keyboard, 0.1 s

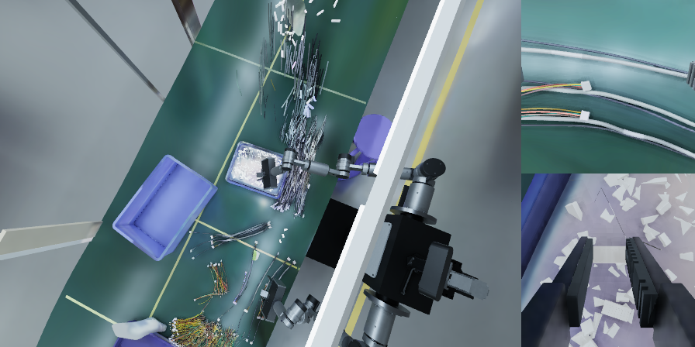R -20 1246 160, -45 89 -4, -8 1 100, 19. L 20 1207 -421, -26 96 9, 37 1 93, 92. Camera 1331, 0 99 15, 100 0 0

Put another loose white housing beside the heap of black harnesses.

R> a3 s29 q1 x19
